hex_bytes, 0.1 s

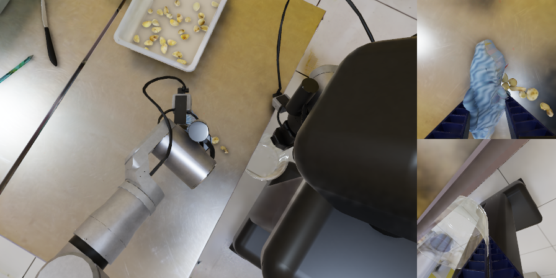R 213 914 156, -15 98 -16, 91 20 37, 5. L -54 834 168, 0 94 33, 100 0 1, 46. Camera 850, 0 98 19, 100 0 0

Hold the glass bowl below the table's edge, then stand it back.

800800800800800800FFF80487D80480080080095F
